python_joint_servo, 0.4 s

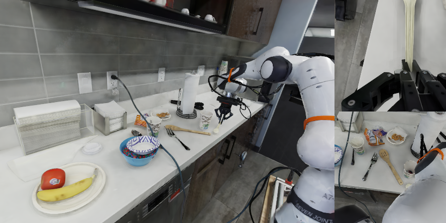R joints -43 42 -5 -83 14 114 27, 478 -463 34, -3 26 -97, 99 14 1, 9. Camera 184 639 532, 52 -76 -40, -79 -60 11
arm.servo_j([-0.754, 0.737, -0.090, -1.455, 0.246, 1.984, 0.472])
arm.gripper.move(0.009)

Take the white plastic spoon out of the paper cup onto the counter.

arm.servo_j([-0.758, 0.788, -0.093, -1.394, 0.245, 1.972, 0.486])
arm.gripper.move(0.035)
